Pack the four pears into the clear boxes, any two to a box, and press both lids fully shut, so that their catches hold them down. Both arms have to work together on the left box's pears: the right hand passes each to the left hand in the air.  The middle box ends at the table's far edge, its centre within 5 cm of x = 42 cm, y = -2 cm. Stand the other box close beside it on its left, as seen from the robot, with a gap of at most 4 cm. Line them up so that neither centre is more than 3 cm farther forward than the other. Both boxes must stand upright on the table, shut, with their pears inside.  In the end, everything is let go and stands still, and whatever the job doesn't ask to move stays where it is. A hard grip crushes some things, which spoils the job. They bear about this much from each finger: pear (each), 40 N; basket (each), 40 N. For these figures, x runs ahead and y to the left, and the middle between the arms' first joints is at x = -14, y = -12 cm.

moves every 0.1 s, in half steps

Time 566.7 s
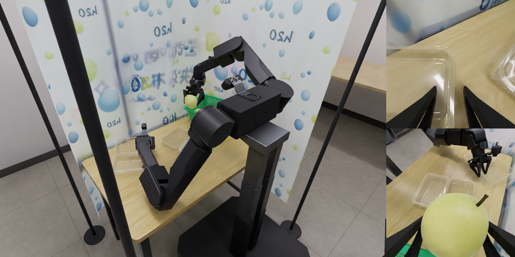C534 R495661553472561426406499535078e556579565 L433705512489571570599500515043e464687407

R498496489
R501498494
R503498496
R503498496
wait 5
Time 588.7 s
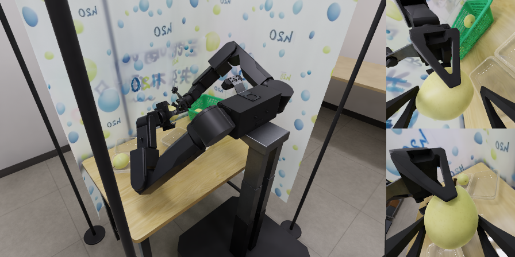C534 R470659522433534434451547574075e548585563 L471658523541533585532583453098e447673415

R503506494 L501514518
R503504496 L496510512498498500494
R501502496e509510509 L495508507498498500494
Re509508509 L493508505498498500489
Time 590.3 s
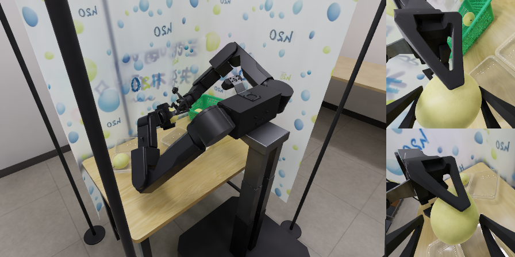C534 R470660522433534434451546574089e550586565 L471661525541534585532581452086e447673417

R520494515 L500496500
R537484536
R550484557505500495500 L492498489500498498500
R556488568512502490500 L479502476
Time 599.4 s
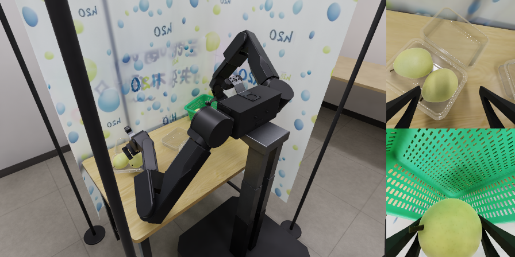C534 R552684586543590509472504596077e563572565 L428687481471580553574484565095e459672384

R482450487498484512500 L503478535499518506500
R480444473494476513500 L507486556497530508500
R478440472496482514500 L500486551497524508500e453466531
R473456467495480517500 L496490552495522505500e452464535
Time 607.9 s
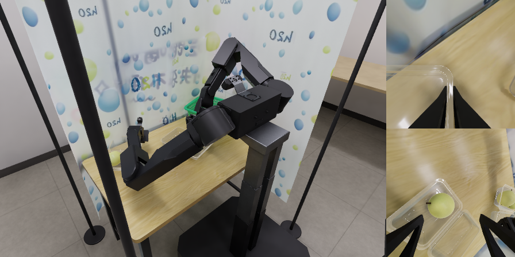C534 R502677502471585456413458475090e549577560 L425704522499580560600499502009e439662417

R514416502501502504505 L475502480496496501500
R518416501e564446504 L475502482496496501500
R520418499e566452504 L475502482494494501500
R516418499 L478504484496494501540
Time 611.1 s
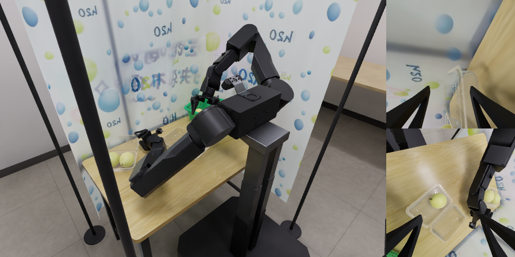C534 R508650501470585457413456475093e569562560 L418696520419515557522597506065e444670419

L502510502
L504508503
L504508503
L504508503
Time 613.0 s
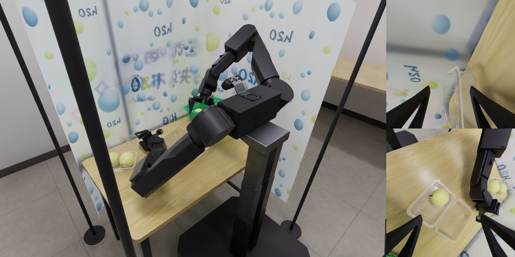C534 R505657510468583454408461493093e567563560 L418698521419515556522597505065e445671419

R475560618495536491500e477500490
R482560637501538492500e474498488
R490556654505538493500e472496485
R502548668509534495500e472496485
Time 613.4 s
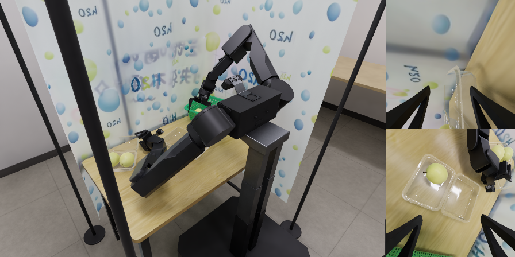C534 R503669536461582458408466519093e563564559 L418698521419515556522597505065e445671419

R514538680514534500500e474498486
R529526685520532501500e476498486
R542514679522526500500e478498488
R548500668524520500500e480500489
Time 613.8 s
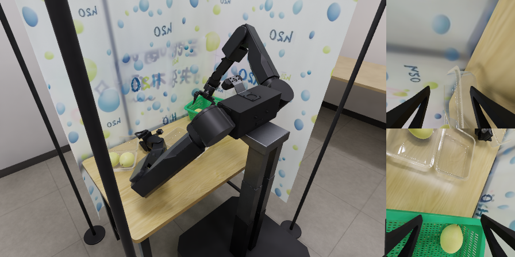C534 R510675569452584474414462535093e560565559 L418698521419515556522597505065e445671419

R550488654524516500500e482500489
R548476633522510500500e485498490
R541472610520506499500e487496490
R530472582518504499500e489496490
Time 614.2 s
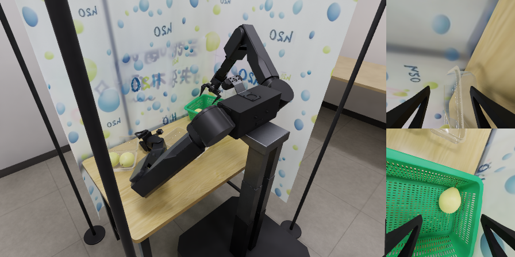C534 R521673592451586487417458538093e558566559 L418698521419515556522597505065e445671419

R514476551512502500500e489494490
R499480522508498501500e491492491
R494486511506498499500
R493488505
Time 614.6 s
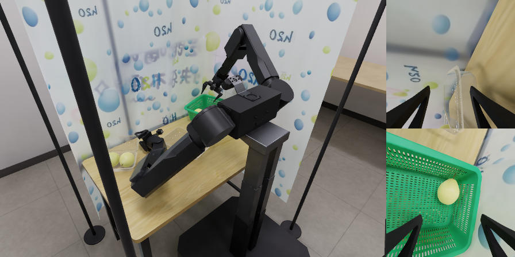C534 R522672596450586490418457538093e557566558 L418698521419515556522597505065e445671419

R493486505
R493486505
R493486505
R493490505
R497496504
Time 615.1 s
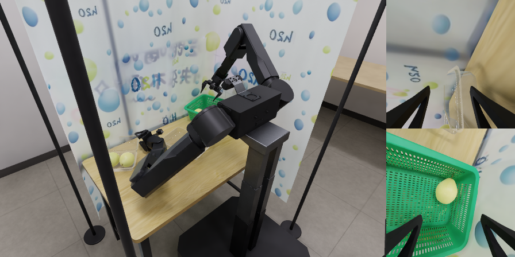C534 R521671596450586491418456536093e557565557 L418698521419515556522597505065e445671419

hold
hold
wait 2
R494524501504494501500 L499492504500498512500
R490548500506488501500 L500484510500498522500
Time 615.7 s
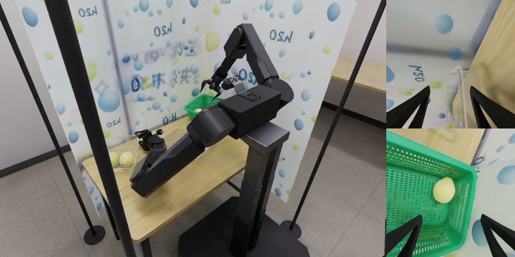C534 R520671598449586493418454533093e556567558 L418696520418510556515599505065e445671419

R489576494504486499495 L502488511504496513500
R490598486503486496495e492570539 L502480512511494508500
R488584486503486496500e499562534 L500474512513496508500
R477570490497494504500 L499476506518492501500
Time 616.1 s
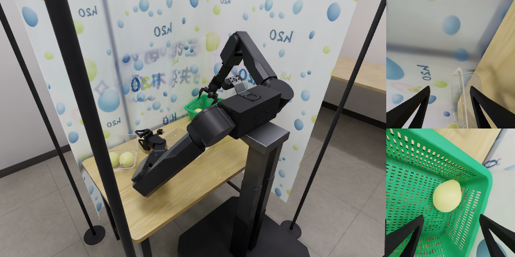C534 R516684597451587492414454523089e553576562 L418693521415501553508599511065e446673421

R484574499500496502500 L498474498523488494500
R487576494 L500478498522490491500
R482576487 L503482492526490488500
R471572489e491562517 L504482485533486485500
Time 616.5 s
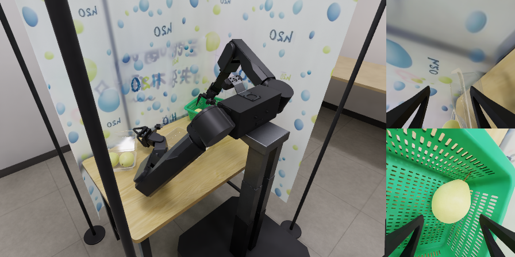C534 R512696598451587492414453522089e550586565 L416687519411495545510595530065e448675423

R468564487e494556515 L505482481533484485500
R478554486 L505480481535486485500
R492538497 L505480479535486483500
R495530493 L506482477535484483500
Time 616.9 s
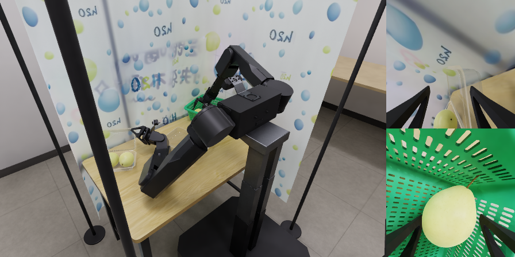C534 R508703597450586492415452522089e548593567 L416683514406494533513584553065e452679423

R496522489498498498494 L506482477535486483500
R500520488498498498494e513514510 L506484475535488483500
R502518488498498500489e518512513 L506486473535490481500e531528495
R502514488495500503489 L504490472536492479500e530526493
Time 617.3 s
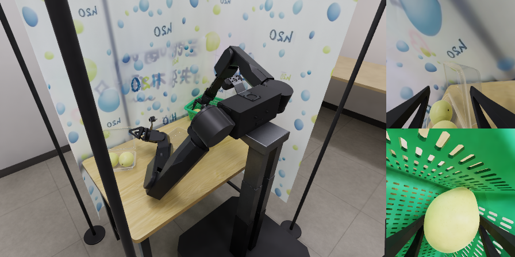C534 R505704596451587492414453519078e548594567 L415679508403497523515567573065e456683423

R514516498496502499489 L505492468536496475500
R516518499496502497489 L505490468536498477500
R514516498498502498494 L503486466536498479500
R512516498498502498494e517510511 L501494466536500477500
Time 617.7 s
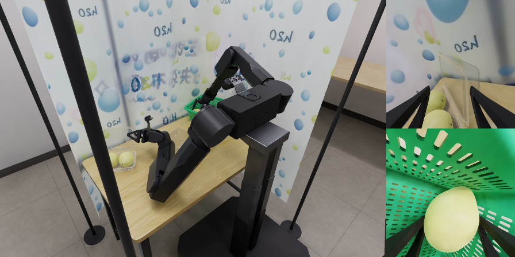C534 R505703596450586491415452520077e549594567 L415678502403507522523543587065e459685420

R509514495498500498494e515508510 L502494462536500479500
R509514495498502500504 L504494460533500481500
R519494497 L503494458533498481500
R531474497 L501496456533498481500
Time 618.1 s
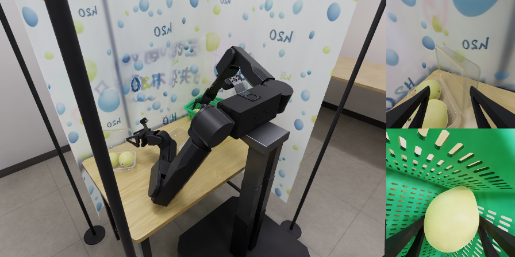C534 R506703596449586492415451520077e552593568 L416679496404517524527516595065e461687415

R539446498 L501502454529502484500
R539424498496502497500 L503506446524502488500
R510418504 L501506454518500491500e522506451
R492412501501504504500 L501514454513502494500e531506444
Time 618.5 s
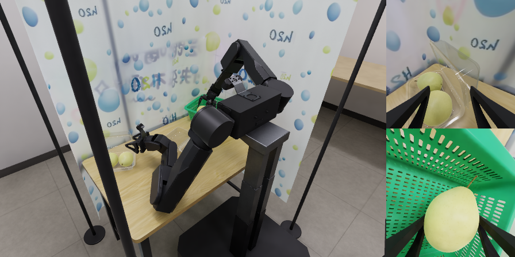C534 R515695595453588491413456524077e557584568 L416681488406520529529498596065e465687406

R494412487498506502500 L500526449515506494500
R493408481497506504500 L503530442511506496500
R490410474498510502500 L500522449507504497500
R488416464494514501500 L499512467506502499500
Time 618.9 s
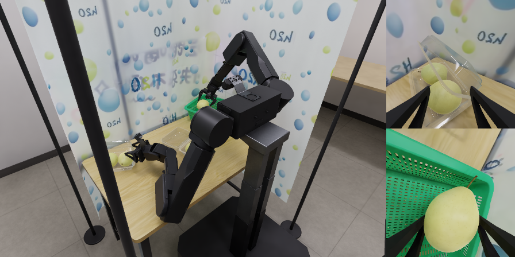C534 R515683591454589491415459532077e560573564 L417687480408520534533491594065e472688395

R486428459494508501500e528438474 L498506475504502501500
R482444447494512499500e522448475 L513502480
R477452429490518500500 L529492480
R481458430490510500500 L534486489
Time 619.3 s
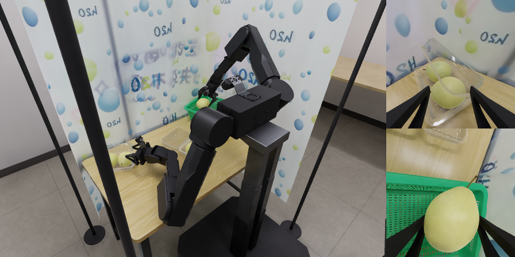C534 R515676582456590491418465545077e563565561 L419687477408519534533490594065e474688392

R481468428490510498500 L533476497499504494500
R480474424490516496500 L525464496496502489500
R477476413490512496500e505474481 L520444501497504493500
R478478409490510496500e506476485 L500426510497504493500
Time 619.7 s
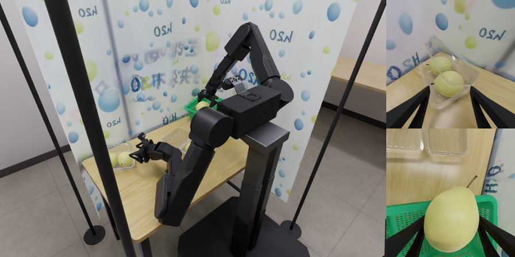C534 R514676569460591491424473559077e563562558 L424683475410530532531492595065e469686392

R480478412488514498500 L487422516494504487500e439468529
R483478416488514498500 L477414515494504489500e441468529
R481478414488512496500 L463434516496502489494
R480480412490512496500 L451450516493500491494
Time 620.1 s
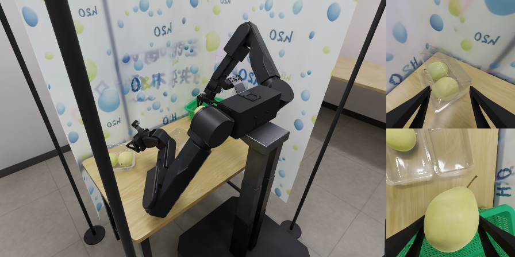C534 R512676555462592489435482573077e562562557 L421672479416543533534494594061e459680398

R483484414490510496500e503494496 L445464518492500489489
R487494415488510496500e503506507 L436478520492500489489
R484504412486516500500 L430490519490498488489
R497518415485514496500 L430494519490496488489
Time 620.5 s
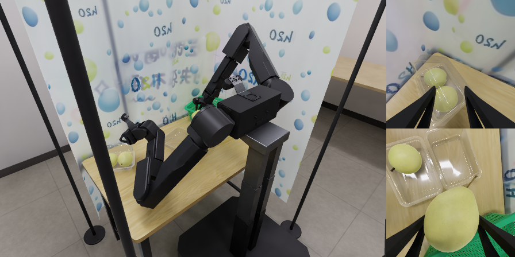C534 R510677542462592489446488583077e560564558 L410670485422554531535498594044e451674404

R500524411485510494500e477536515 L443494513493496491489
R493528414487510494500e473546518 L457494505497496495489
R491530414485510496500 L469496503497498495489
R496516439490502496500 L478496500498498498489
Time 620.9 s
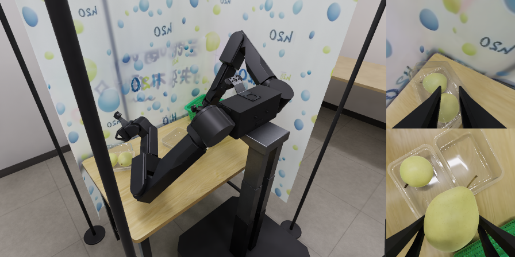C534 R509684530465593486456497590077e555572561 L403671487424559528534499594026e448672407

R493508444492498499500e486530510 L486490498500498500492e482476497
R491508454494506499500e494536515 L492494497e483476493
R494512446488506498500 L492488499
R499506455490502498500 L496492499
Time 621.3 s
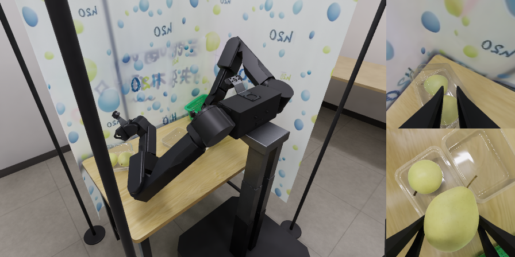C534 R509689523467593484461502592077e552579563 L402670487424559527533500594020e446669407

R493500467496502501500 L498496500
R493498468 L498496500
R496498463494496501500e493518505 L498496500e485478494
R495498467494498501500e497518506 L498496500e483474493
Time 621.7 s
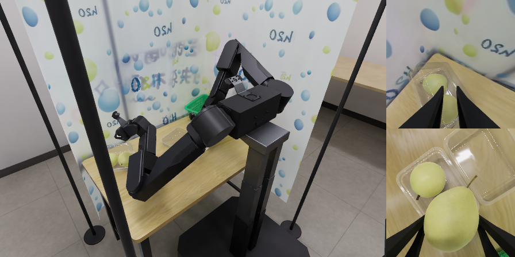C534 R509691520467593483463504593077e550582564 L402670487424559527533499594020e445668407

R495498471494500501500 L496492497
R494496475496500501500
R492494476
R496492477
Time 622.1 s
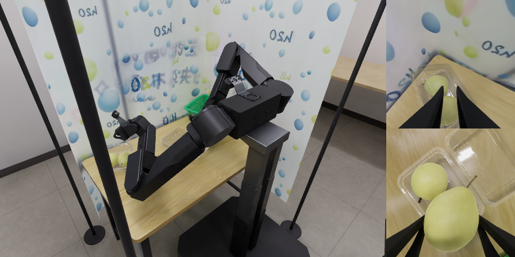C534 R509692519468593483466505594077e550585565 L402670486424559527533500594020e444666406

R495490479 Le492488497
R495488481 Le492488497
R495488483 L498494500
R495488483 L498494500
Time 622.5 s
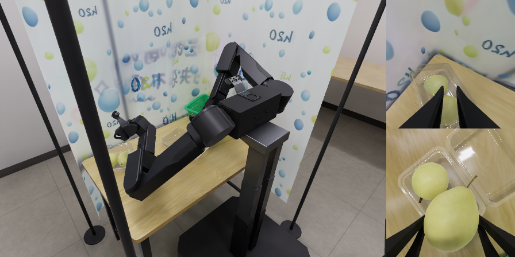C534 R509692518467593483466505594077e549586564 L402670487424559527533500594020e443665406

R493488483
R494490487
R497494495
hold
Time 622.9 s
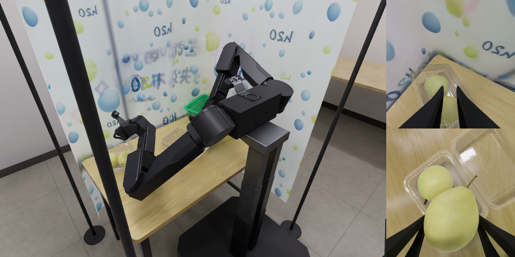C534 R508691516467593481464506593077e549585564 L402670486424559527533500594020e443665406

hold
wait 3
R500508500500494500500 L503520492
R504518501500486500500 L504538486
R503532507502478500500 L511568471
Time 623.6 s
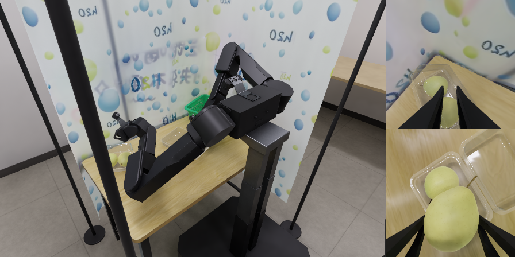C534 R509692514468592477456507589077e548586564 L402672486423557528534499594020e444666404

R504540515504478499500 L514582464
R499532516504488499500 L514560474
R500536510502490498500 L514554478
R501542506502486500500 L510558475
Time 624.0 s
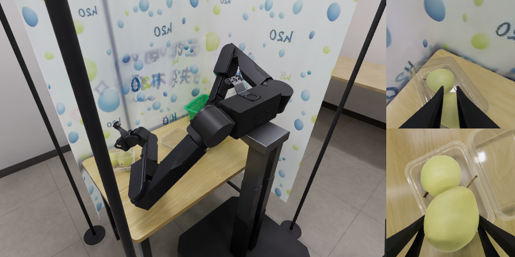C534 R509697515471592474445506583077e546588563 L402682480422556528533500594020e449670398

R501546506502492498500e489540506 L515572472
R503542507e493540509 L518572478497500491500
R503530509 L511550494
R498522510 L507544491
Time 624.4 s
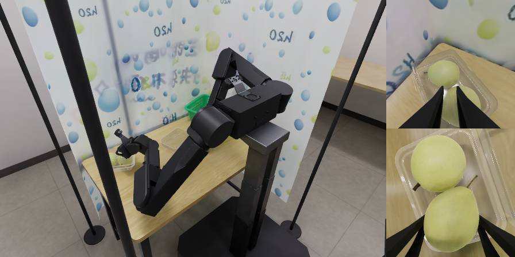C534 R510703515473593474443507582077e544593564 L403689477422556529534500594020e454673394

R498514510502500500514 L507540495499498494500
R499512508502500500508 L511540496497498493500
R501508508 L511532498497498493500
R501508508 L510526500
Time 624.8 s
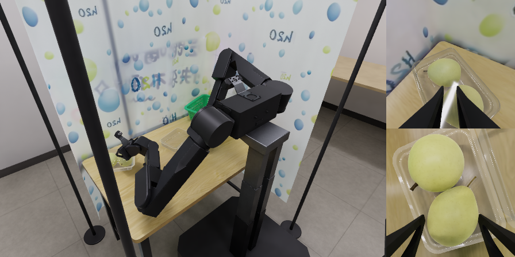C534 R510703515473592474443506582085e544594564 L403691477423557528534500594020e455674394

R501508506 L508522499
R499508508 L508522499
R503488509 L506520499
R508468511 L507520497
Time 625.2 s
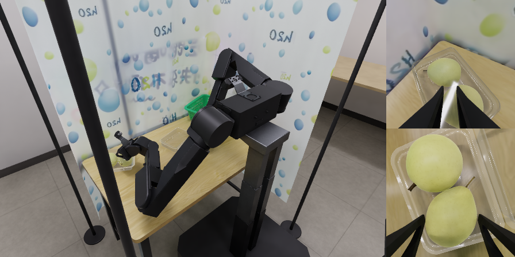C534 R510703515473592474442506582085e544593564 L403691477423557528533499594020e455674394

R510440514 L507520497
R509420522 L507518497
R503436519 L507516497
R499440520503496505500 L507516497
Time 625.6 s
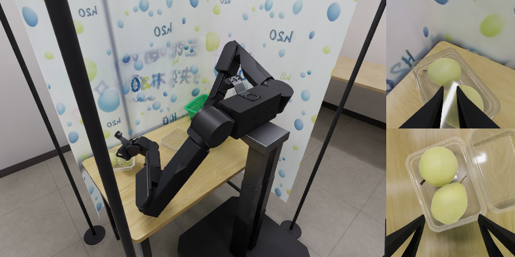C534 R511693517473593474441506581085e550583564 L403692477422557528533499594020e455675394

R498436528505492505500 L507516497
R491444533507496507500e550456506 L507516497
R483456546510490512500e547470510 L507516497
R479464555512484512500 L507516497
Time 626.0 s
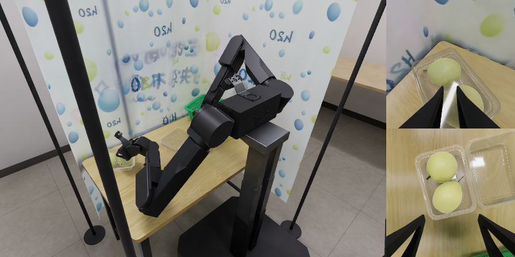C534 R511684521473593474432501574085e556576564 L403692477422557528533499594020e455675394

R477470557513494510500 L507516497
R469466568516492515500 L507516497
R477468571516484513500 L507516497
R479472566515494510500e534482505 L507516497
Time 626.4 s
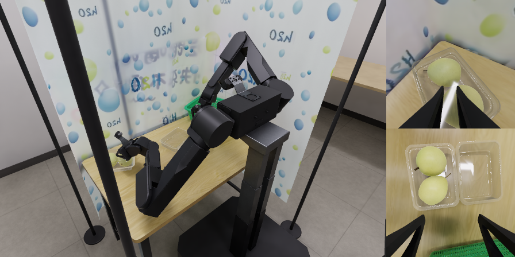C534 R507680531469593479425489565085e560572563 L403692477422557528533499594020e455675394

R473468571516492515500e536484506 L507516497
R475466569514482514500 L507516497
R472466562512492512500 L507516497
R471464568516494515500 L507516497
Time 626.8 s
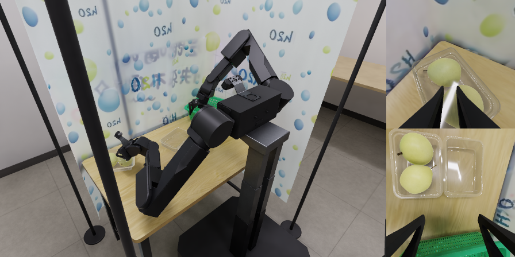C534 R503676541465592483419479554085e563570563 L403692477422557528533499594020e455675394

R478468561514486514500 L507516497
R478466561512492512500 L507516497
R478468559513494510500 L507516497
R486472548511494510500 L507516497
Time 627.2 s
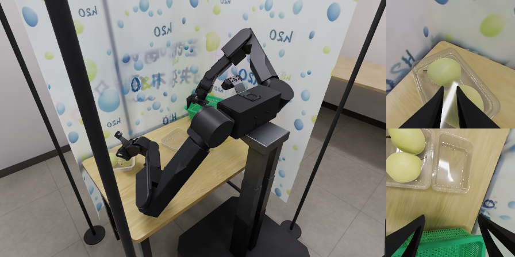C534 R499672548460591485415470544085e565568563 L403692477422557528533499594020e455675394

R489476543509496507500 L507516497
R494478538507498505500 L507516497
R492480535507500507500 L507516497
R496482528505500505500 L507516497
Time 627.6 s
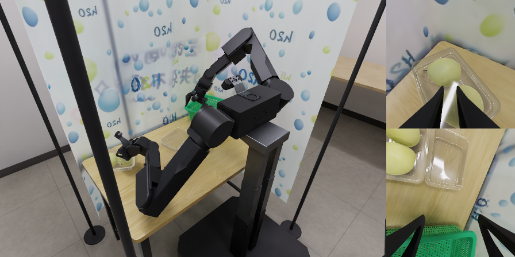C534 R497670552458590487415466539085e566567563 L403692477422557528533499594020e455675394

R498482528505500505500 L507516497
R495480530507498505500 L507516497
R495480530505498505500 L507516497
R496482528505500505500 L507516497
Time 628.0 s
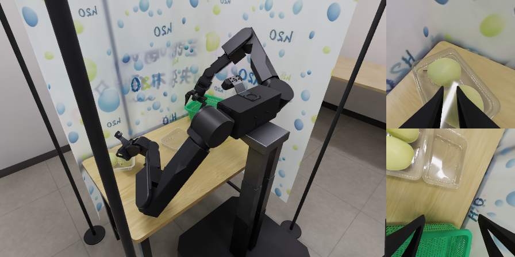C534 R496669555457589487414464535085e566567563 L403692477422557528533499594020e455675394

R498484524505504505500 L507516497
R501486516 L507516497
R504486515 L507516497
R504488513 L507516497
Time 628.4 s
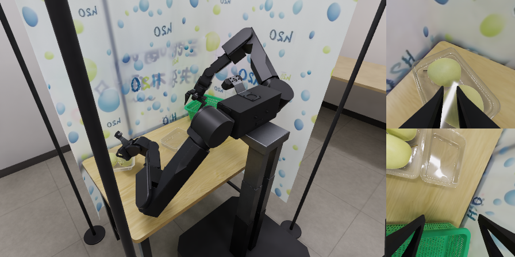C534 R496669556456589488414463535085e566567563 L403692477422557528533499594020e455675394

R504488513 L507516497
R503492509 L507516497
R502496502 L507516497
L507516497
L507516497
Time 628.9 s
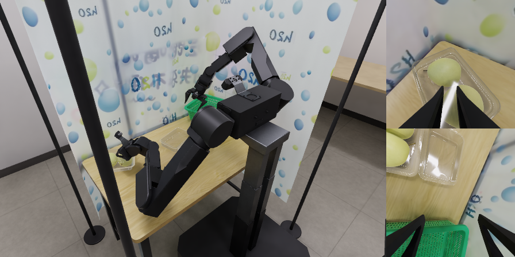C534 R496668557455589489415462536085e568566563 L403692477422557528533499594020e455675395

L507516497
L507516497
L507516497
L507516497
L515516523
L523514546
L530514576501504494500
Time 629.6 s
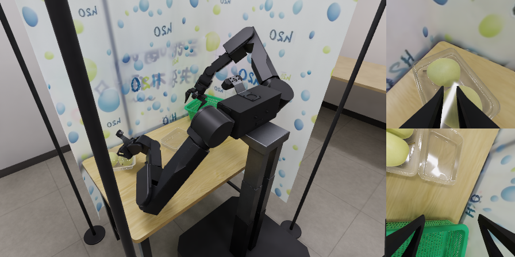C534 R496667557455589489415461536085e568566563 L404691481421556526531500595020e455676399

L535514589501506496500
L532514578499504496500
L532514576499504494500
L530514576
